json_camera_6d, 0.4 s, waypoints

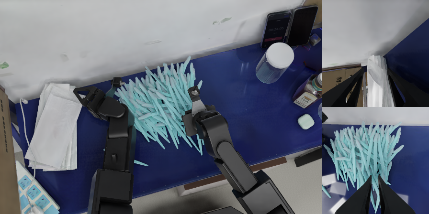R 90 23 1194, -30 -19 94, 92 -32 22, 15. L -256 -37 1235, -83 -38 42, 25 42 87, 56. Camera 1221, 0 -28 -96
{"right": {"position": [0.090, 0.023, 1.194], "rotation": [-0.259, -0.927, -0.272, 0.920, -0.323, 0.224], "gripper": 0.015}, "left": {"position": [-0.256, -0.037, 1.235], "rotation": [0.504, -0.827, 0.249, 0.250, 0.416, 0.874], "gripper": 0.056}}

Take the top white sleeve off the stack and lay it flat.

{"right": {"position": [0.092, 0.022, 1.194], "rotation": [-0.270, -0.922, -0.279, 0.920, -0.332, 0.209], "gripper": 0.016}, "left": {"position": [-0.261, -0.037, 1.230], "rotation": [0.482, -0.842, 0.241, 0.210, 0.378, 0.902], "gripper": 0.040}}
